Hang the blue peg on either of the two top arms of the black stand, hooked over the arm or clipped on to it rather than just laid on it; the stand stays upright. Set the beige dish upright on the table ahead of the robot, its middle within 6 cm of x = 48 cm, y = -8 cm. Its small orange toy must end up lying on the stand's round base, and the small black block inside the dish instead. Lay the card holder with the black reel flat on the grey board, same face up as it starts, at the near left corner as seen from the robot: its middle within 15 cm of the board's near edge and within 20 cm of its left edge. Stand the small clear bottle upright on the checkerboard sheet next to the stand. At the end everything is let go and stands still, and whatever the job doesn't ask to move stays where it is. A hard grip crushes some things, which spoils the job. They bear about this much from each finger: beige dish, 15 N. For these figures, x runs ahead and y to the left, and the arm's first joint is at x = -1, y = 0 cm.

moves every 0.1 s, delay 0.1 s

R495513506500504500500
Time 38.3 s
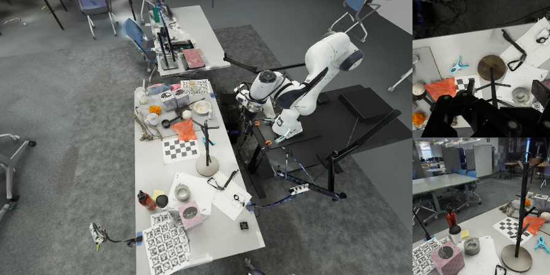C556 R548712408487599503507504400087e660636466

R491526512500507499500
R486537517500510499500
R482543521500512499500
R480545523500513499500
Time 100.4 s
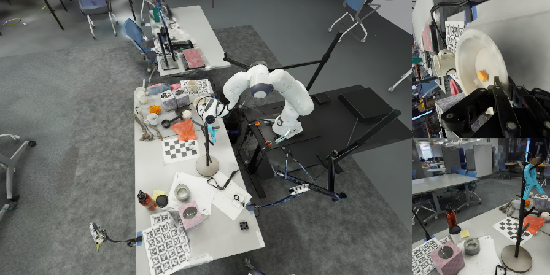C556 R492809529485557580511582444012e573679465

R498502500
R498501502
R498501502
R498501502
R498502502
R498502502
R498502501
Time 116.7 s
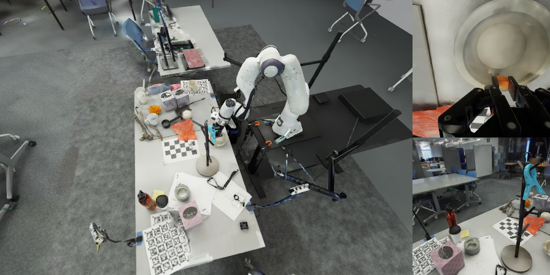C556 R514812457472595488535499406020e587662484

R512495503502497498490
R510495504503497498490
R508494504502498499490
R505493505
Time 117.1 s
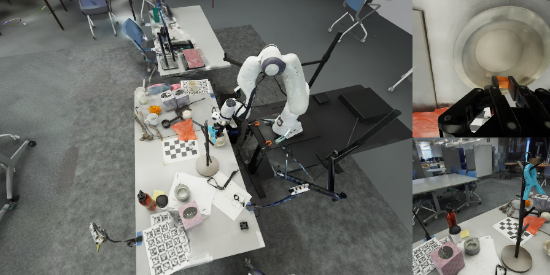C556 R516811457474596489537499407020e588660485

R503495503
R501497501
hold
R499501499
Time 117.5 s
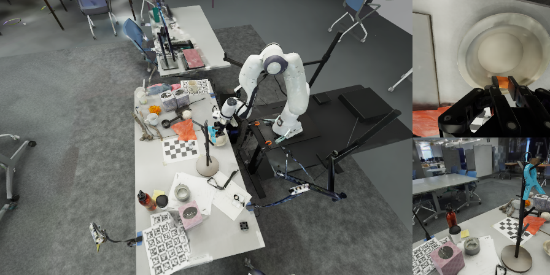C556 R517810459474596490538500407020e590659485

R498502499
R498502500
R498502500
R498502500
R498502500
R498502499
R498502499
R498502499
R498502499
R498502499
R498502500
R498502500
R498501500
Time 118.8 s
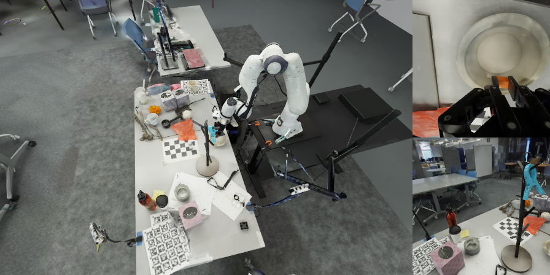C556 R517810458475596490538500407020e590659485

hold
hold
hold
hold
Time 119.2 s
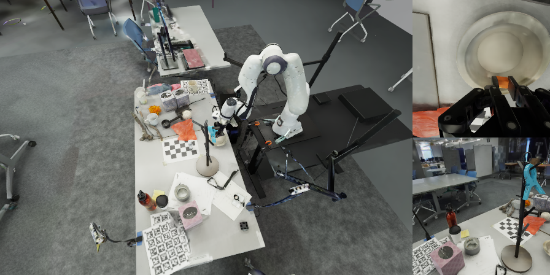C556 R517810459474596490537500407020e590659485

hold
R498499485499505500490
R495499470497510500490
R493499457496515500490
R492498448495517500490
R491498446495518500490
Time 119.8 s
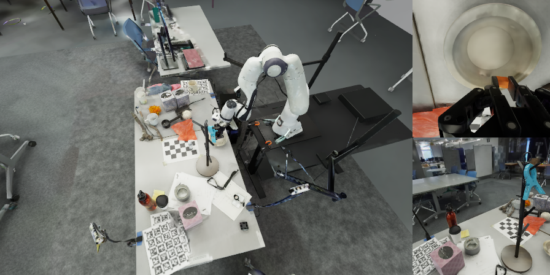C556 R516810452474596490531498405020e588659479

R491498448495519500490
R490499451497520500490
R491500452500520500490
R491500454502520500490
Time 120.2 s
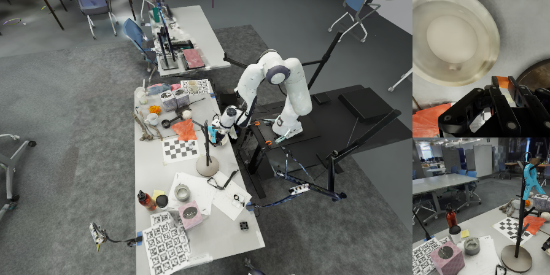C556 R514810436473596490515494401020e587659466

R492502454504521499490
R491503455505521499490
R491503460505520499490e507507456
R492509469504516500490e502511461
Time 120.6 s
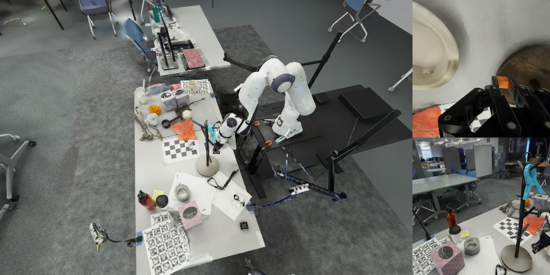C556 R512810421473596498497497400020e588660453

R493514478503512500490
R495517485502510500490
R495515494502508500490
R495514499501506500490
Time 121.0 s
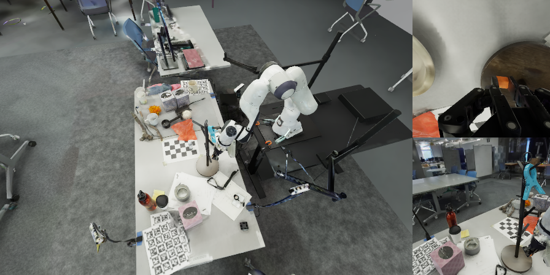C556 R511813413473596502488499401020e588663445

R496512500501505501490
R497511500501504501490
R498511499501503501490
R499511497
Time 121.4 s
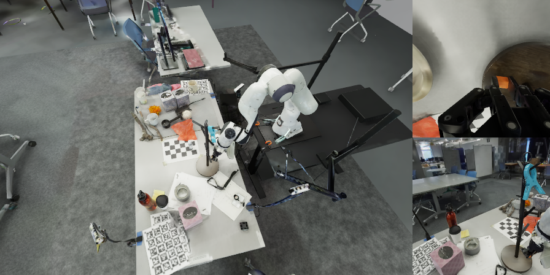C556 R510816413474596504486501401020e587666443

R499510497
R498510497499503501490
R498506497499503501490
R498504497499503502490
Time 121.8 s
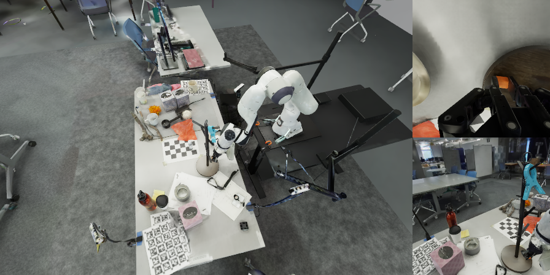C556 R510819413474596505486501401020e586668441

R498501497499502502490
R498500497
R499500497
R499500497
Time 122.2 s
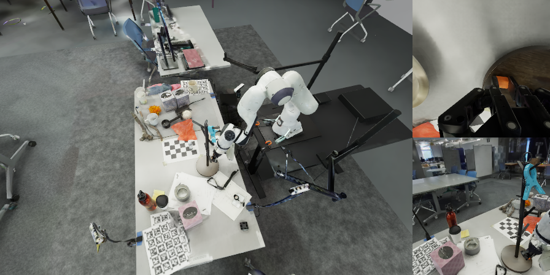C556 R510820413474596505485501401020e585669440

R499500497
R500500498
hold
hold
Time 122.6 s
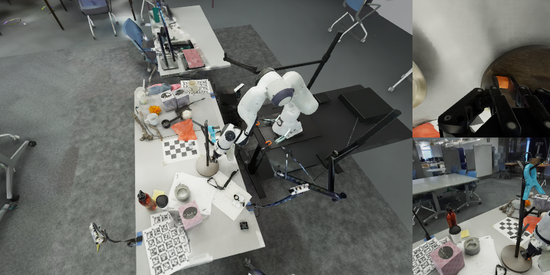C556 R510820412473596505484500401020e586669440

hold
hold
hold
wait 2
R500500500500500500516
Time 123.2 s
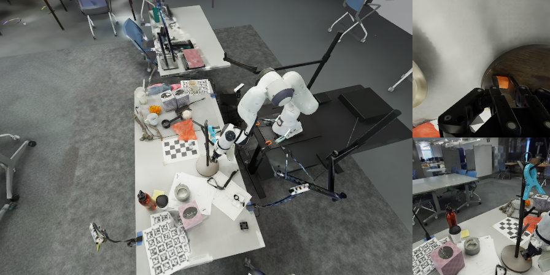C556 R510820413472596505484500401020e586669439

R500500500500500500516
R500500500500500500516
R500500500500500500509
hold
